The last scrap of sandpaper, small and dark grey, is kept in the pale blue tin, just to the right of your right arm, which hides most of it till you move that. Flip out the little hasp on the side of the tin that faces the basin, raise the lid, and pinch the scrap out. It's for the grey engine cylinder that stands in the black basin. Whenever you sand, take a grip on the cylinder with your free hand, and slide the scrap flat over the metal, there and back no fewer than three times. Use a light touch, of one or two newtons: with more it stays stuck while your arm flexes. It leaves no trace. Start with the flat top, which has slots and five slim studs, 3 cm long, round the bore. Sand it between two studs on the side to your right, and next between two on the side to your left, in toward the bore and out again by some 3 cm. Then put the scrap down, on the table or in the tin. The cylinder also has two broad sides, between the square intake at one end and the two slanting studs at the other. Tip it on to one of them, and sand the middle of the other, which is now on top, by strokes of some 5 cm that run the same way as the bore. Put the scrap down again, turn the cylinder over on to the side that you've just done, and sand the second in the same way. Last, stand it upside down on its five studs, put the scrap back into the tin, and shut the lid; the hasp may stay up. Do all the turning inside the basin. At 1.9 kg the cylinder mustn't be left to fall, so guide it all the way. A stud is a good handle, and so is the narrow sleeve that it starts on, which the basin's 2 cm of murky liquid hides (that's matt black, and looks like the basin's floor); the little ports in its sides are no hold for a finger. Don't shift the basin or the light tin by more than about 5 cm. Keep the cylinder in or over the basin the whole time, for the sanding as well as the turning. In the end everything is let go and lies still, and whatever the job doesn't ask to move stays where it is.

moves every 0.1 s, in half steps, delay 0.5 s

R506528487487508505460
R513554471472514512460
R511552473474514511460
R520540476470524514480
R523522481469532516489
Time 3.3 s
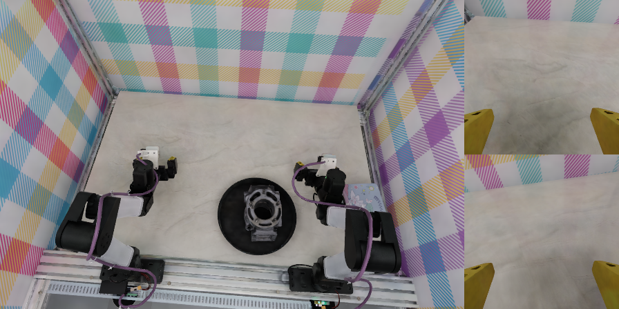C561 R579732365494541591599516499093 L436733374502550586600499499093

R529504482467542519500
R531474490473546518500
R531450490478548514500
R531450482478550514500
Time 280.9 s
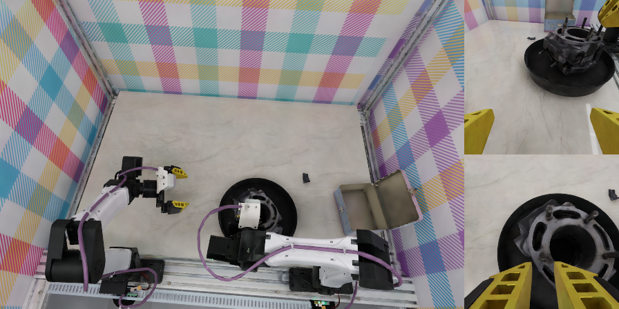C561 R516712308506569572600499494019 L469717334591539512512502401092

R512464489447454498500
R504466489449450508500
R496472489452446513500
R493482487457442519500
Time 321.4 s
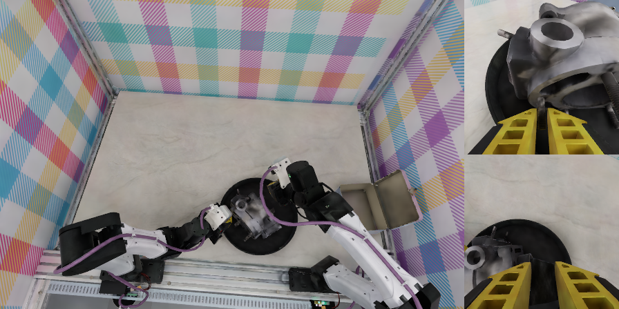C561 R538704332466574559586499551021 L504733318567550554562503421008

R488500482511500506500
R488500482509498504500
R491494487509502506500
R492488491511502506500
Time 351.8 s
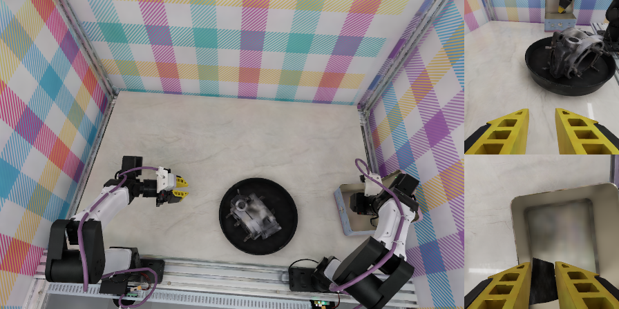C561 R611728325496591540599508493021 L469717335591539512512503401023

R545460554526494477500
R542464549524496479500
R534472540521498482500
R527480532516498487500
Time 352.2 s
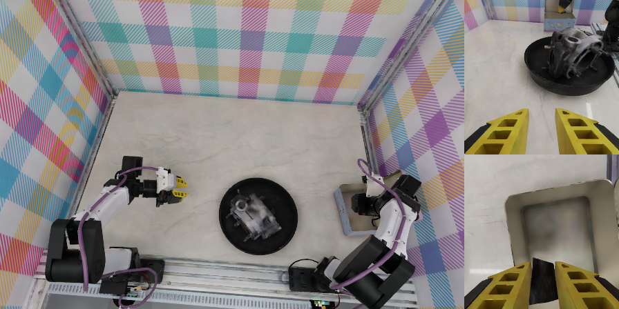C561 R612728325496591540599508492021 L469717334591539512512502401023

R521486522512500489500
R515490515509500492500
R510494510505500495500
R505498503
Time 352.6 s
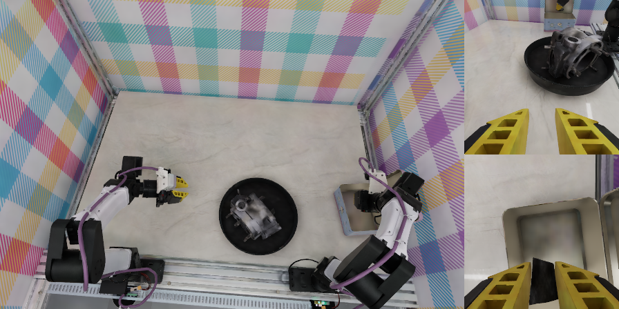C561 R615725328499589545600504494021 L469717334591539512512502401023

hold
hold
hold
hold
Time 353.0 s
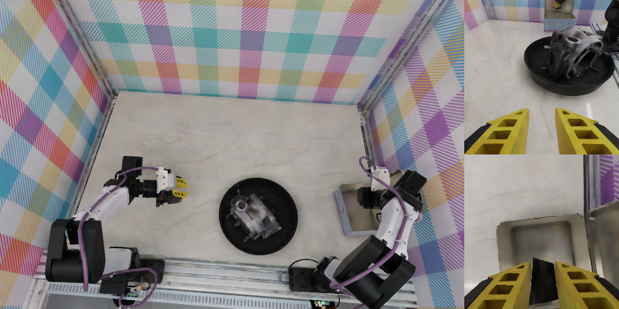C561 R617724331503586550600500495021 L469717334591539512512502401023

R500530502500502502500
R503558507502502502500
R504582509504504501500
R499594504
R501566506
R504548509506504501500
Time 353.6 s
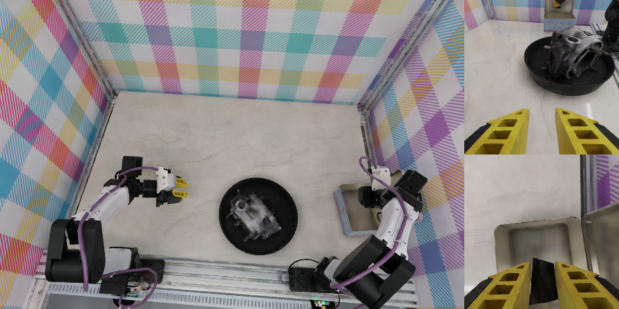C561 R618723332504586551600498495021 L469717334591539512512502401023

R502542510506504501500
R496548503
R493544497499504504500
R491538498499504504500
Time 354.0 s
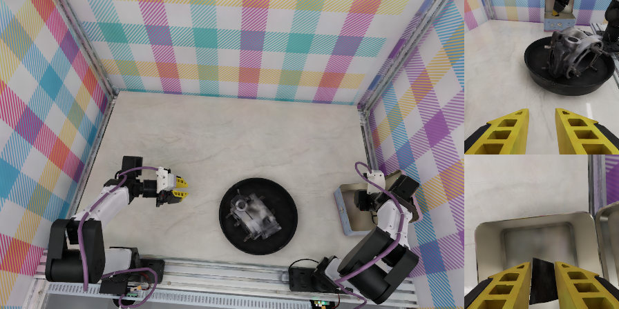C561 R619734333504586551600499495021 L469717334591539512512502401023

R491534496499504504500
R489538494499504504500
R486540492497504507500
R486540492497504507500
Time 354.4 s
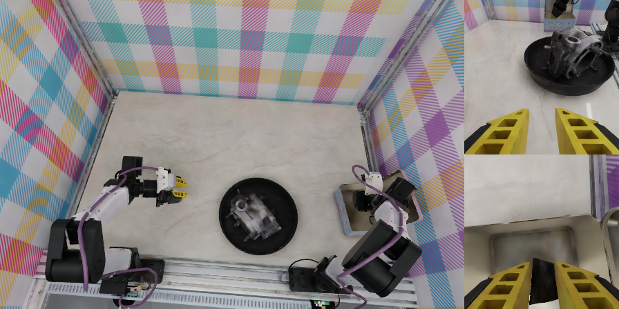C561 R620739335505584554600497495021 L469717334591539512512502401023

R486538492497504507500
R484532491497504507500
R484526491497504507500
R484520491497502507500
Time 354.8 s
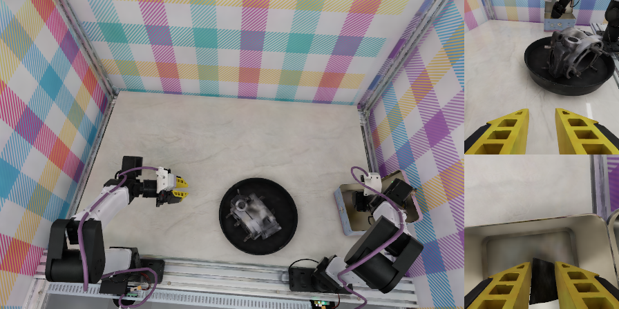C561 R621742335506583555600496495021 L469717334591539512512502401023

R482522489495502507500
R481522487495502507500
R481522487495502507500
R486518489495502507500
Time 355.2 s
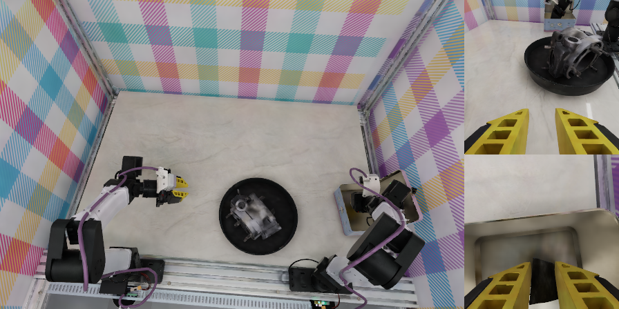C561 R621744336506583555600496494021 L469717334591539512512502401023

R491512494
R495504497
R496502499
R496502499
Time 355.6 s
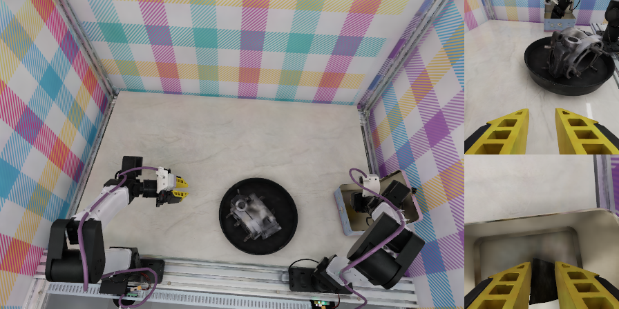C561 R621745335506583555600497494021 L469717334591539512512502401023

hold
hold
hold
hold
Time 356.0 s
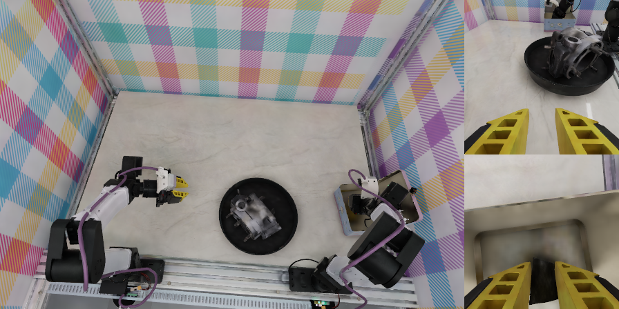C561 R620747334505584554600499493021 L469717334591539512512502401023

R498500498500500500520
R496500499498500500520
R487506486493500505513
R477510476488500511500
R478488470486500511500
R480462471488500511500
R487428476493500505500
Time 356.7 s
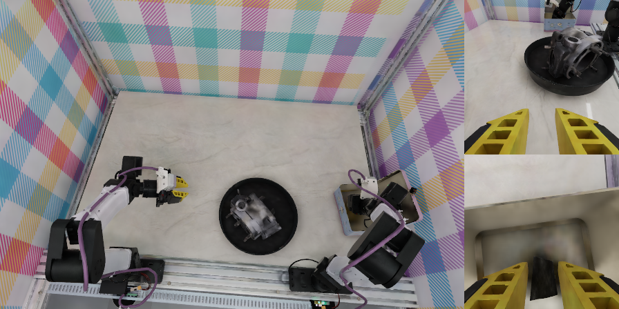C561 R619747334504584554600499493033 L469717334591539512512502401023

R497398484
R520370506509500492500
R532360520515500485500
R520402506510510498500
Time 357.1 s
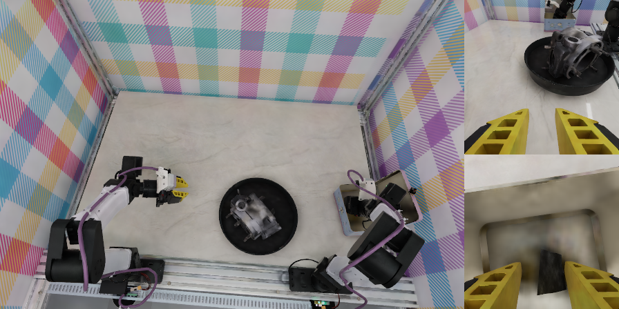C561 R616748332500587550600503493040 L469717334591539512512502401023

R498446488500518512500
R462476491492522530500
R438480508487522539500
R450472518494516530500
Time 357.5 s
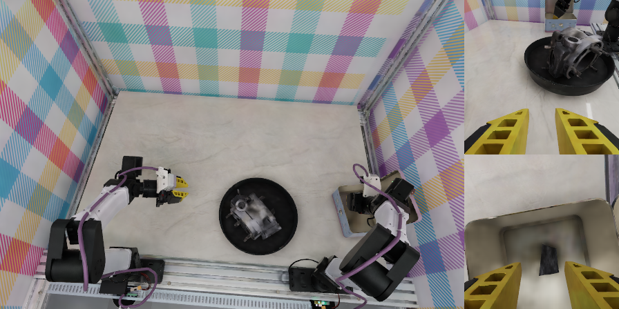C561 R616735332500587550600504493040 L469717334591539512512502401023

R443474523490516533500
R436480519485518538500
R448484516486516531500
R438482514484516532500
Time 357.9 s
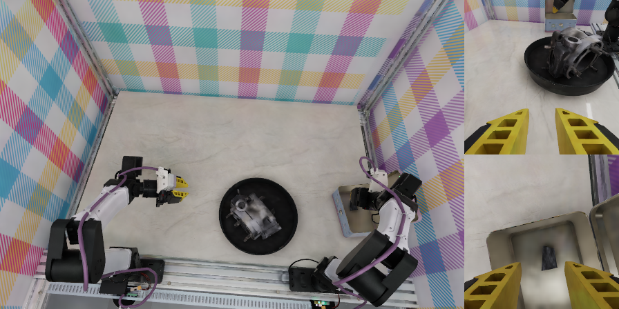C561 R615729332498587550599510486040 L469717334591539512512502401023

R433480511478520535500
R445480511483516528500
R438478508477518529500
R431478503473520530500
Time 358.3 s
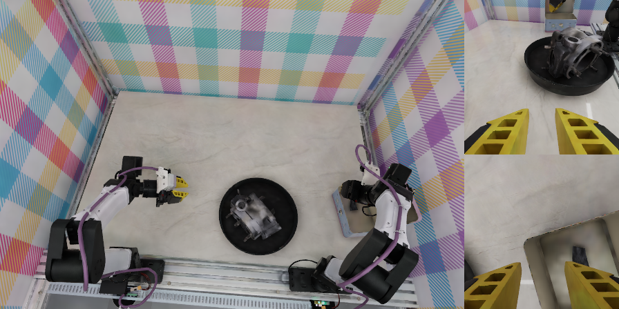C561 R605727336487588546595524480040 L469717334591539512512502401023

R444480505476516525500
R437480500472518526500
R434480495467522527500
R446480494472518522500
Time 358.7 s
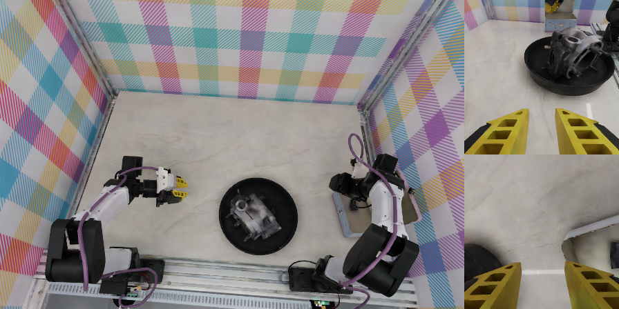C561 R595726339477589540589536473040 L469717334591539512512502401023

R437476490470518522500
R432476485463520521500
R445478488469516516500
R436478484465518517500
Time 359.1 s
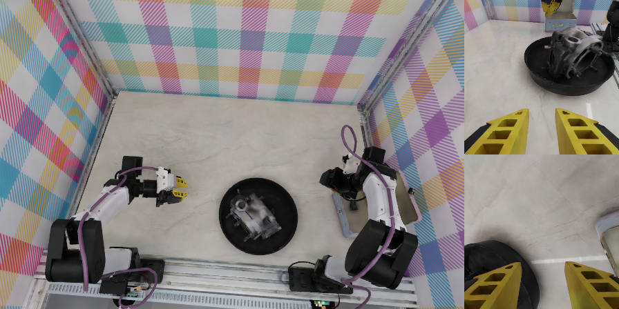C561 R585724340468589531582542463040 L469717334591539512512502401023

R435476478458522516500
R422474478454522515500
R414474476452522515500
R417484469449524512500
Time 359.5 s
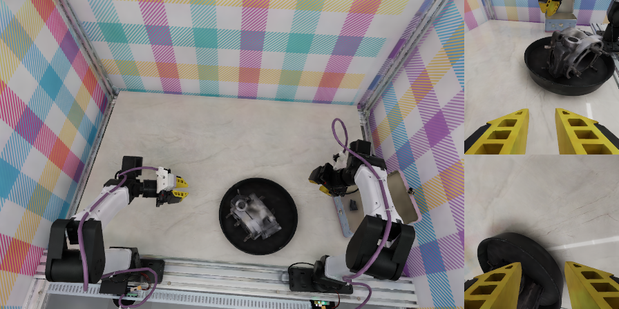C561 R574722340461589521575545452040 L469717334591539512512502401023

R420492465445526509500
R427500461446526504500
R439502461451524499500
R454500462457520498500
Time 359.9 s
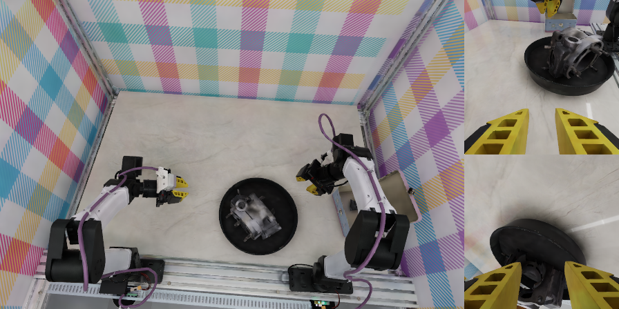C561 R562720340455589509569541440040 L469717334591539512512502401023

R472494473467516498500
R479496476473510497500
R482494479479506496500
R481494477481502498500
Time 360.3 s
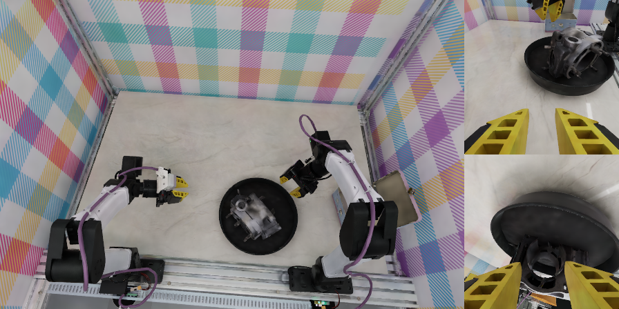C561 R548721336451587493562529427040 L469717334591539512512502401023

R484494479483500497500
R488494480483500497500
R488494480483498497500
R488494480483498497500
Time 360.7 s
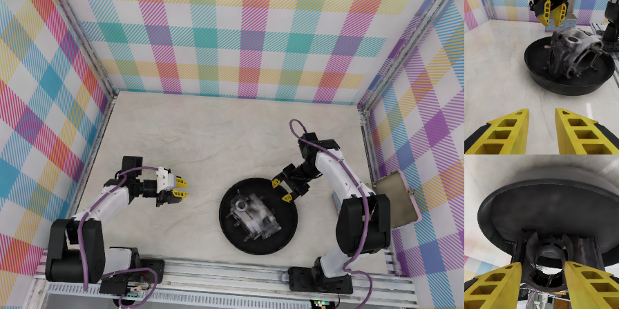C561 R543723333451586485558519420040 L469717334591539512512502401023

R490494482485498497500
R495490485487500496500
R499488486489500498500
R504488489489502498500
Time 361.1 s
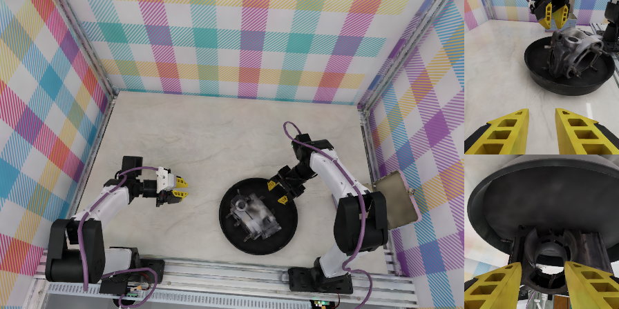C561 R539724331452585481558515420040 L469717334591539512512502401023

R504488489489500498500
R504488489489500498500
R504488489489500498500
R504488487491500498500
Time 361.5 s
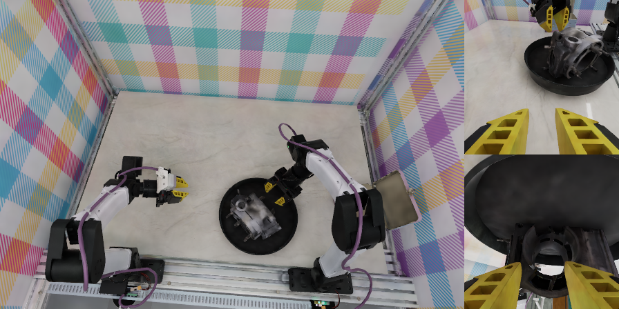C561 R537725330452585478559513421040 L469717334591539512512502401023

R504492487493500497500
R504496491
R503498495
hold
hold
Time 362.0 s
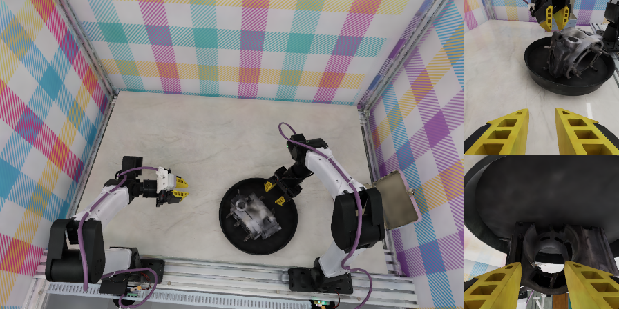C561 R537724330452585477559511420040 L469717334591539512512502401023

hold
hold
R502502502502500500540
R502504500504500497540
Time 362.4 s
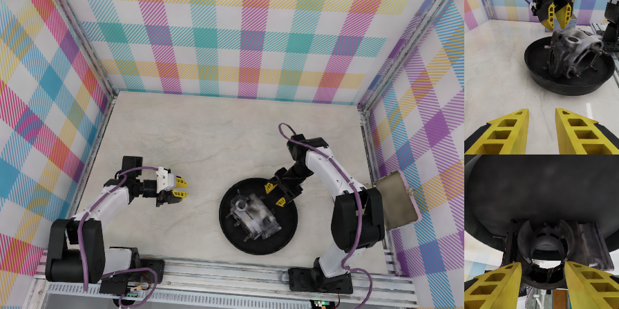C561 R538723329453584474559509420040 L469717334591539512512502401023

R502506500506500497534
R502508498506498497514
R499514496507498497508
R497518494507498497500
R492528491507498497500
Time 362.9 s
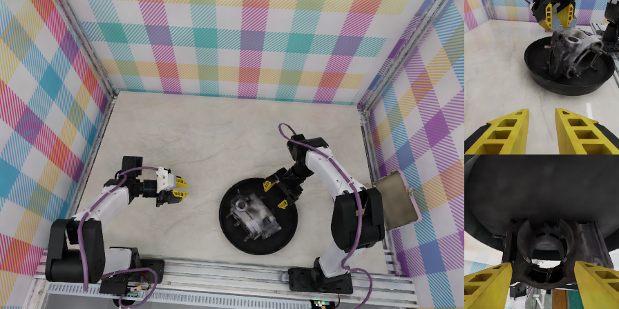C561 R538723329453584474559508420068 L469717334591539512512502401023

R490534490507498497500
R486538491507498497500
R486536492509500496500
R487534496510500498500
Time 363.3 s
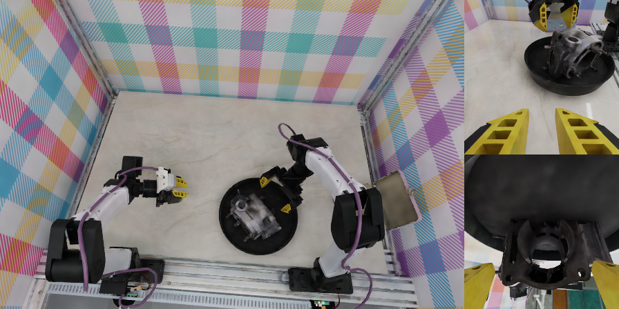C561 R537723329453584474559508420092 L469717334591539512512502401023

R494524501510502498500
R494520503510502498500
R494518501510500498500
R493522497508500498500
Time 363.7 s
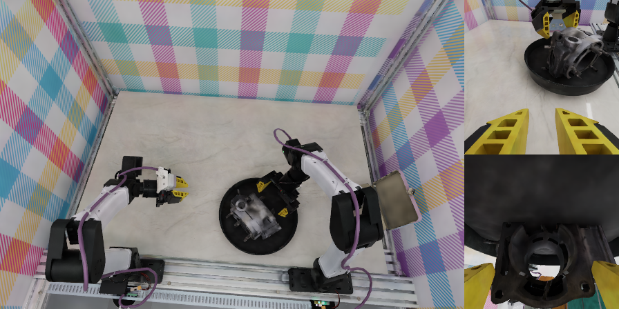C561 R535728326454584472560507421092 L469717334591540512512502401023

R495520497508500498500
R495520497506500499500
R495520497506500499500
R497516496506500499500
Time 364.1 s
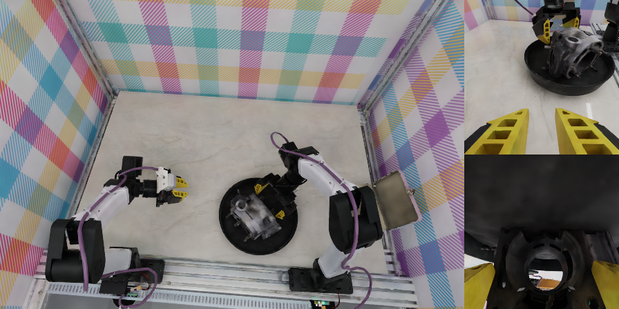C561 R533731326454585474560508420092 L469717334591540512512502401023

R499514496
R500512498
R500510498
R501510496
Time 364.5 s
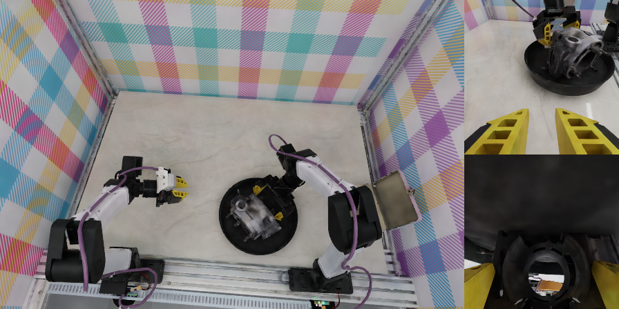C561 R532733325454585474560508420092 L469717334591540512512502401023

R502506498
hold
R501498504
R500496502
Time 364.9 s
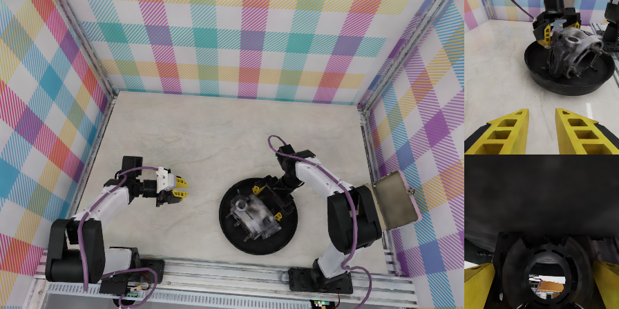C561 R532734325454585475560508420092 L469717334591540512512502401023

R500496500
hold
hold
hold
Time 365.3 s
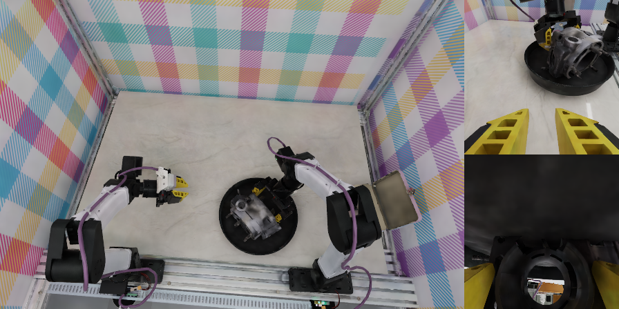C561 R532736325455585475560508420092 L469717334591540512512502401023

hold
R500500498500498500463
R499500496500498500463
R499500496500500500479
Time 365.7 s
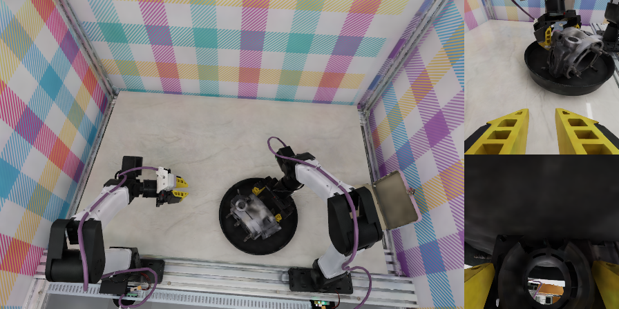C561 R532735325455586476560510421092 L469717334591540512512502401023

R498498498500500502483
R504504501499504494482
R513508502497510486482
R508496498504510477490
R503484495510510469490
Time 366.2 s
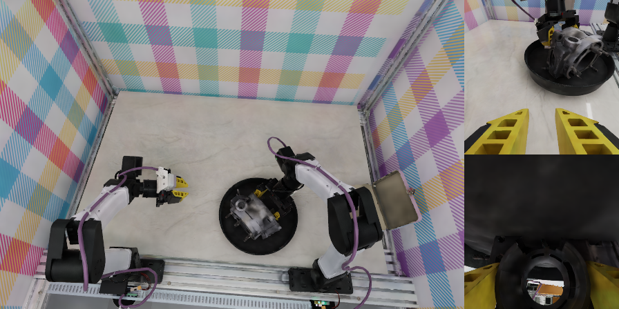C561 R532735325455586476560509421074 L469717334591540512512502401023

R503478495515508464490
R506472499519506464490
R508470500521506463490
R513468504521508461490
R515464505523508461490
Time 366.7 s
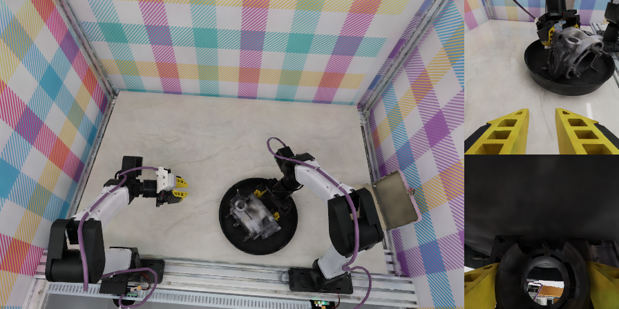C561 R532735324458588478559508419074 L469717334591540512512502401023

R518458507523506459490
R507454507522502465490
R499448504521496471490
R503450507517496480490
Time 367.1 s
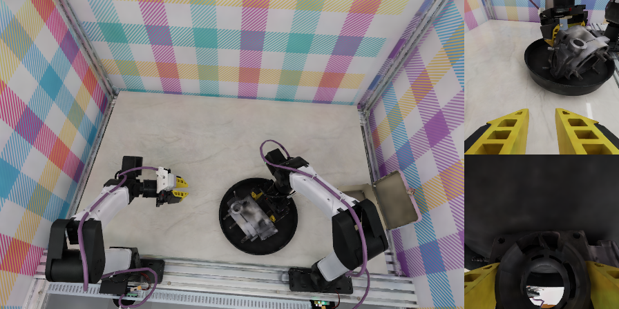C561 R530732322471595486558506419074 L469717334591540512512502401023

R508450509512500488490
R509452513509502494490
R507448515509502496490
R505450515510502498490
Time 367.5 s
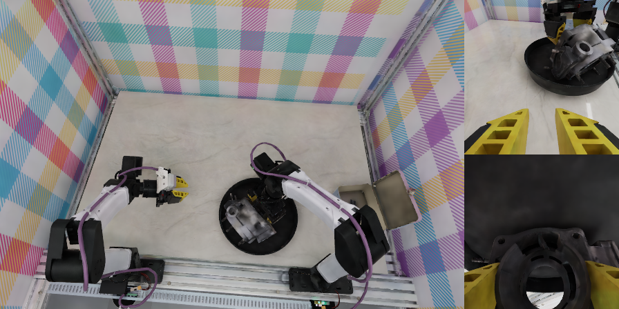C561 R528729321485599494559504420074 L469717334591540512512502401023

R503452516510500500490
R499454516509500502490
R499454516509500502490
R499454515509500502490
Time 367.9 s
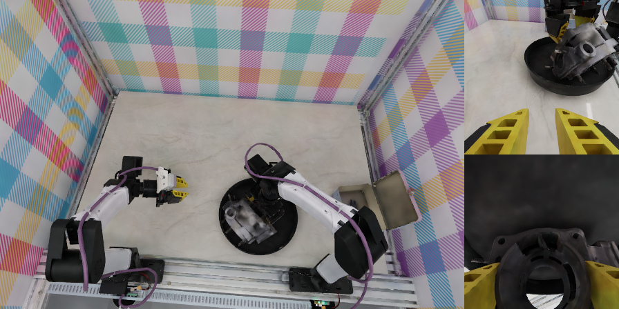C561 R528728320491600497561503421074 L469717334591540512512502401023

R499454515509500502490
R495456515509500504490
R489462514508500509490
R483470509507500513490
R481478508505500513490
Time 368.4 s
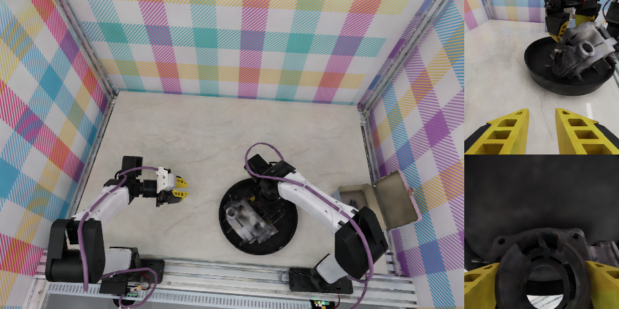C561 R529727321493600498561502421074 L469717334591540512512502401023

R481482506505500513490
R482486503502500512490
R482490503502500512490
R487494505502500510490
